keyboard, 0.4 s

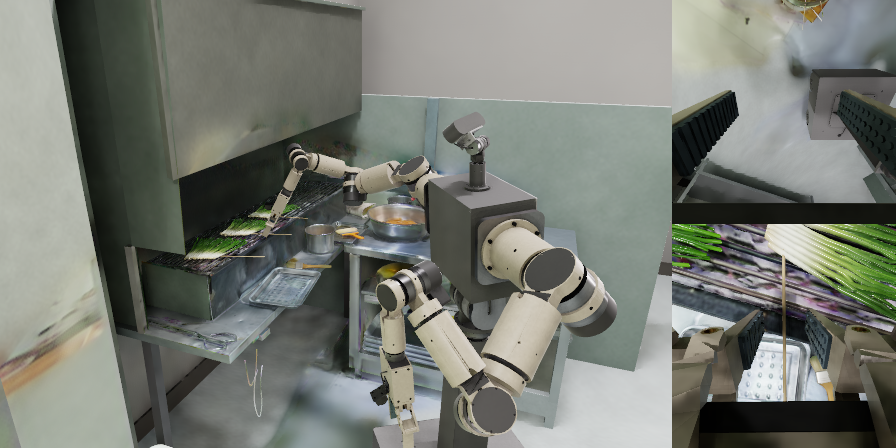R -267 700 1837, -45 89 10, 12 -5 99, 36. L 131 739 810, 11 99 2, -19 0 98, 76. Base. Head -50 45. Camera 906, 0 34 94, 100 0 0

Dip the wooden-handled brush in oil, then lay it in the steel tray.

R> d30 r46 w19 B 0 0 0.1
